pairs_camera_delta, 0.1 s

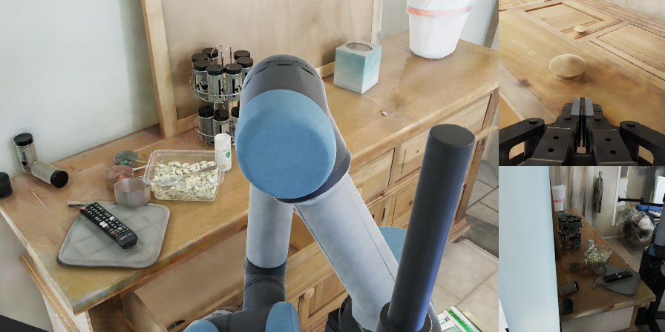R -11 324 1152, 24 10 96, -52 85 4, 1. Camera 1083, 0 -82 -57

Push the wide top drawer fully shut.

position x=+8 y=+25 z=+36 rotation rx=+7.3 ry=+0.5 rz=-5.0 grip=-1
